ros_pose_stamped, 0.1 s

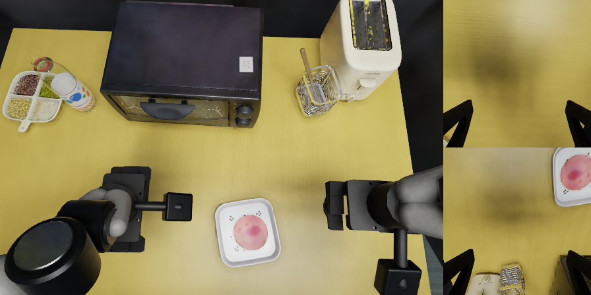R 309 -184 252, 2 1 -100, 2 100 1, 89. L 302 191 195, -1 3 -100, -100 -1 1, 89. Camera 278 27 703, 28 2 -96, 2 -100 -1
right_pose: {position: {x: 0.3094, y: -0.1836, z: 0.2524}, orientation: {x: 0.010, y: 1.000, z: 0.006, w: 0.008}}
right_gripper: {position: 0.0894}
left_pose: {position: {x: 0.3020, y: 0.1907, z: 0.1954}, orientation: {x: -0.711, y: 0.703, z: 0.012, w: 0.008}}
left_gripper: {position: 0.0892}

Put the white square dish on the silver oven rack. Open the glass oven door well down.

right_pose: {position: {x: 0.3051, y: -0.1801, z: 0.2432}, orientation: {x: 0.006, y: 1.000, z: 0.014, w: 0.025}}
right_gripper: {position: 0.0498}
left_pose: {position: {x: 0.3134, y: 0.1883, z: 0.1965}, orientation: {x: -0.709, y: 0.705, z: 0.003, w: 0.017}}
left_gripper: {position: 0.0495}
